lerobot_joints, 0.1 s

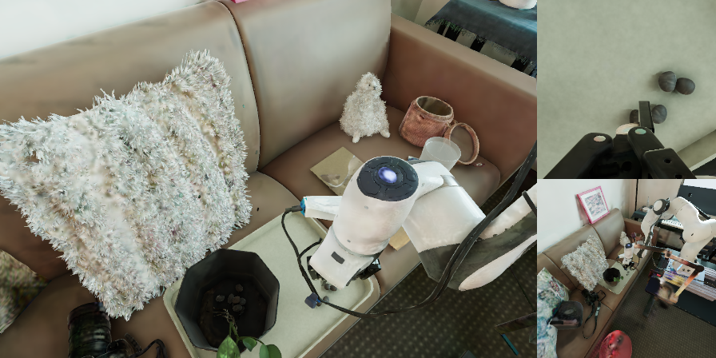R joints -35 76 32 -109 -93 150 -78, 473 78 67, 0 1 -100, -59 -81 -1, 46. Camera 381 338 697, 49 -39 -78, -60 -80 2
{"j1.pos": -35.4, "j2.pos": 75.8, "j3.pos": 32.2, "j4.pos": -108.7, "j5.pos": -93.0, "j6.pos": 149.6, "j7.pos": -78.0, "grip.pos": 52}

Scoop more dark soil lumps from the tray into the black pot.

{"j1.pos": -35.4, "j2.pos": 76.5, "j3.pos": 31.9, "j4.pos": -107.9, "j5.pos": -92.9, "j6.pos": 149.3, "j7.pos": -72.3, "grip.pos": 52}
